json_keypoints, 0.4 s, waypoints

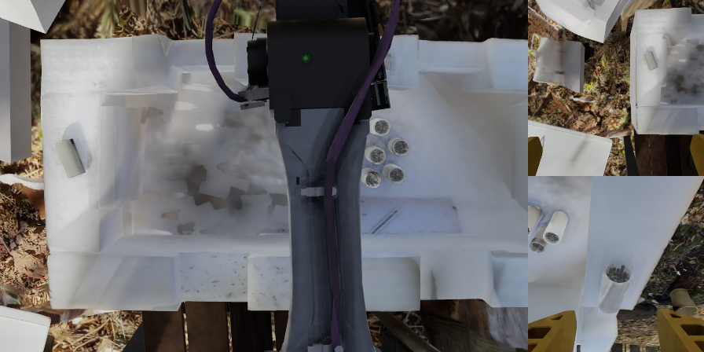R 492 -192 169, 8 -35 -93, 99 17 1, 47. L 275 200 389, 48 2 -88, 1 -100 -1, 93. Camera 442 -113 869, -10 3 -99, 0 -100 -3
{"right": {"points": [483.3, -149.8, 280.7, 459.3, -197.6, 168.2, 525.4, -186.1, 169.2]}, "left": {"points": [217.4, 198.2, 494.3, 275.6, 143.9, 388.3, 274.3, 256.9, 389.9]}}

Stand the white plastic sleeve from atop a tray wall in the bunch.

{"right": {"points": [492.9, -158.2, 254.4, 459.3, -198.3, 141.2, 527.0, -199.2, 141.7]}, "left": {"points": [217.2, 198.3, 494.4, 275.5, 144.0, 388.4, 274.2, 257.0, 390.0]}}
